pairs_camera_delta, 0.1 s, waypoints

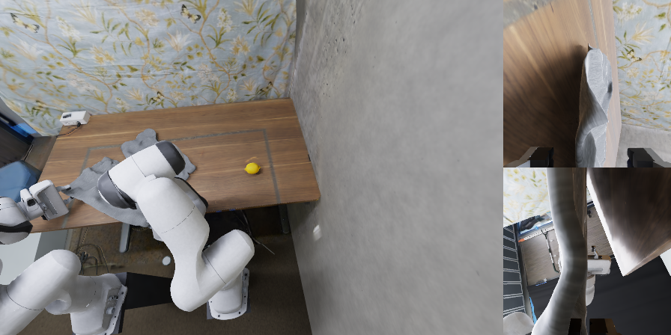R -477 246 952, -98 -22 -2, -18 75 64, 5. L -845 116 986, 60 -42 68, 18 -75 -63, 50. Camera 1016, -1 -50 -87

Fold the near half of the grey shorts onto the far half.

R: position x=+0 y=+0 z=+0 rotation rx=+0.0 ry=+0.0 rz=+0.2 grip=-5 | L: position x=+0 y=+1 z=+11 rotation rx=+0.4 ry=-0.2 rz=+0.8 grip=-1
